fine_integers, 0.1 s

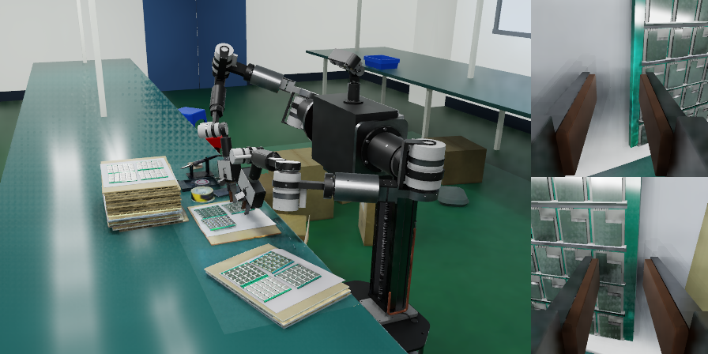R 364 -312 28, -3 25 -97, 14 -96 -25, 22. L 348 -195 29, 6 -43 -90, 13 -89 44, 23. Camera 938 1681 882, -32 -88 -34, -94 34 0
36359,-31195,2798,-28805,-2048,209,2238,34836,-19533,2866,26824,1921,461,2260

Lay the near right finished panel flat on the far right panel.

36357,-31199,2595,-28803,-2022,211,2283,34845,-19532,2663,26823,1923,444,2250
